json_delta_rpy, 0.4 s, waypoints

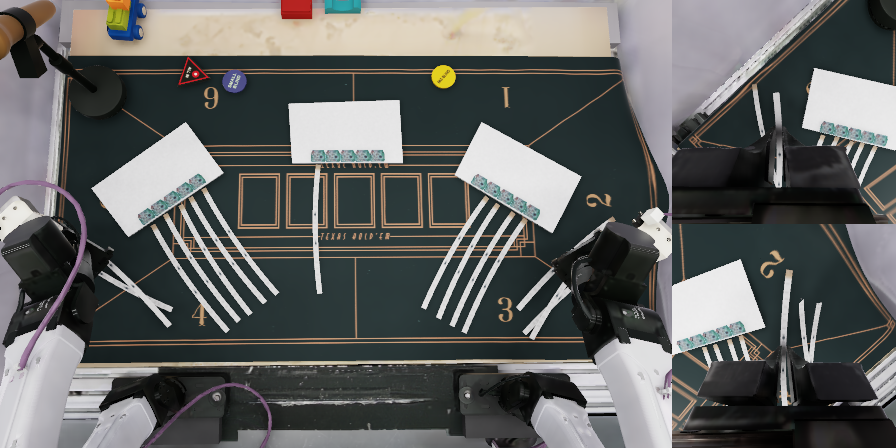R 241 -409 65, 43 -48 -77, -76 -65 -2, 8. L 259 443 67, 43 49 -76, 75 -66 1, 9. Camera 209 17 813, 12 -1 -99, -1 -100 1

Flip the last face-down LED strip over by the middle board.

{"right": {"position": {"x": 39.5, "y": 156.8, "z": -11.2}, "rotation": {"roll": -0.8, "pitch": -0.1, "yaw": 10.9}, "grip": 0.01}, "left": {"rotation": {"roll": 0.0, "pitch": 0.0, "yaw": -0.1}, "grip": 0.02}}
